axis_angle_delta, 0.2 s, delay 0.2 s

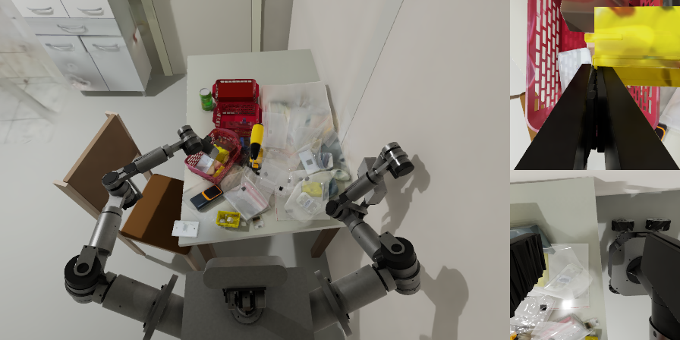R 340 -443 229, -5 1 -100, -100 1 5, 72. L 615 159 171, 35 -13 -93, -55 -83 -9, 1. Camera -148 -11 1242, 53 -3 -85, -4 -100 1

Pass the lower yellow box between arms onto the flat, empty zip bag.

right position: 0.0 0.0 0.0; rotation: -0.34 -0.52 -0.79 0.1
left position: -6.0 -3.8 0.9; rotation: 0.15 0.91 0.39 12.3; gripper: 0.0
